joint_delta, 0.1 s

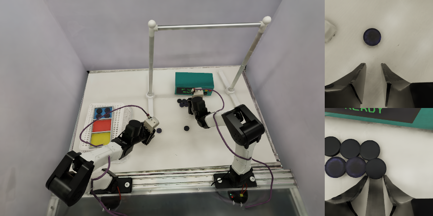R joints 25 112 49 32 19 11, 441 -149 19, 86 5 -51, 6 -100 0, 22. L joints -34 74 22 15 12 8, 250 101 54, 54 -62 -58, -75 -66 1, 21. Camera -112 48 926, 52 -1 -86, -4 -100 -1

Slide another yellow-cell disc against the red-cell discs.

R503499497487503502499 L501507504502502502501
